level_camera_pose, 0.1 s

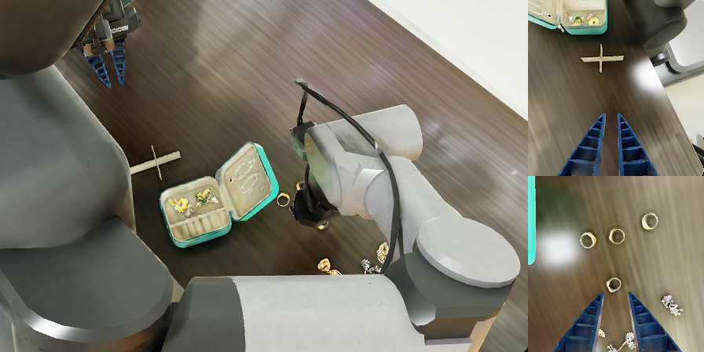R 98 915 396, -6 99 12, 87 -1 48, 30. L -240 852 609, 16 86 -48, -95 0 -32, 15. Camera 955, 0 89 45, 100 0 0
R524729349494599512587499548030 L440713402516586452405500468015

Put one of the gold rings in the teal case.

R524730350494599513588499548030 L440713402516586452405500468016
